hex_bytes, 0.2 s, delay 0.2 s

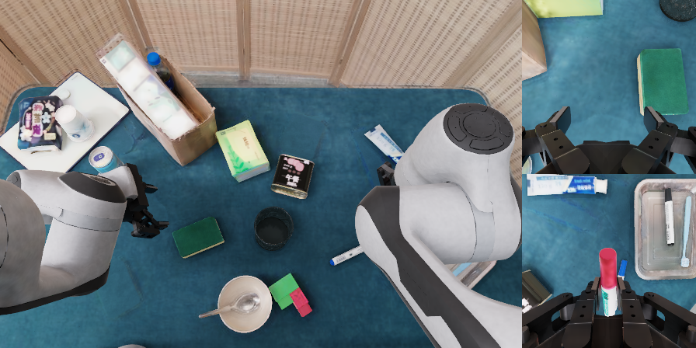R 281 650 191, 12 99 3, 60 -5 -80, 18. L -223 789 216, 43 88 19, 39 0 -92, 83. Camera 865, 2 93 36, 100 -2 0

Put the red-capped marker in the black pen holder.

7487717AC7F98B6813FFF800800800800800800042
